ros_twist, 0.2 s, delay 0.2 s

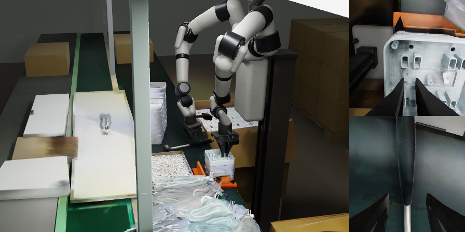R 214 -115 45, -16 -4 -99, -22 98 0, 45. L 155 196 111, 1 13 -99, 100 4 1, 14. Camera 679 1745 944, -18 -91 -38, -98 20 0

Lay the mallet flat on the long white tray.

right_twist: {linear: {x: -0.002, y: -0.003, z: -0.043}, angular: {x: 0.00, y: 0.00, z: 0.00}}
right_gripper: {position: 0.045}
left_twist: {linear: {x: 0.003, y: -0.004, z: 0.063}, angular: {x: -0.03, y: 0.00, z: 0.01}}
left_gripper: {position: 0.020}
